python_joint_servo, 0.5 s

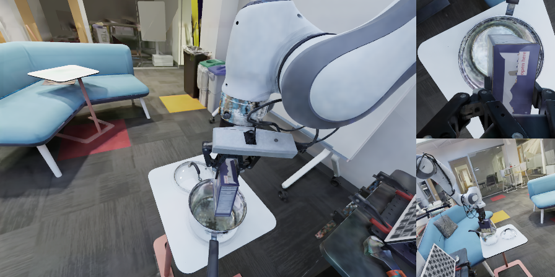R joints 41 29 3 -116 -2 144 75, 429 415 222, -1 -1 -100, 51 86 -2, 44. Camera 222 643 537, 66 -49 -57, -53 -84 11
arm.servo_j([0.711, 0.511, 0.060, -2.026, -0.035, 2.516, 1.316])
arm.gripper.move(0.044)

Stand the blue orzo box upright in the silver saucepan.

arm.servo_j([0.724, 0.693, 0.043, -1.975, -0.042, 2.659, 1.321])
arm.gripper.move(0.004)
